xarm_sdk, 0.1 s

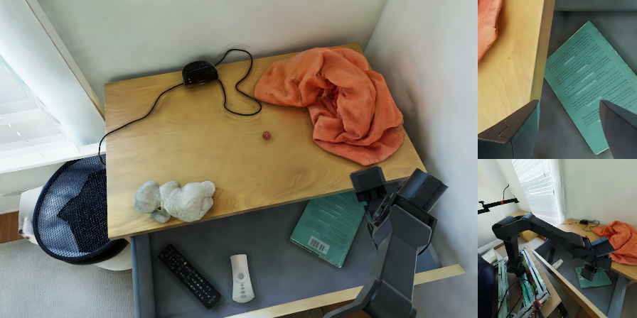R 384 -307 49, 50 -18 -85, -85 -28 -44, 39. Camera 155 2 753, 46 -2 -89, -6 -100 0
arm.set_servo_cartesian([383.7, -307.1, 49.2, -152.5, -16.9, -80.1])
arm.set_gripper_position(389)

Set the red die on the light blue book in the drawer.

arm.set_servo_cartesian([430.6, -276.6, 51.1, -156.3, -22.1, -67.1])
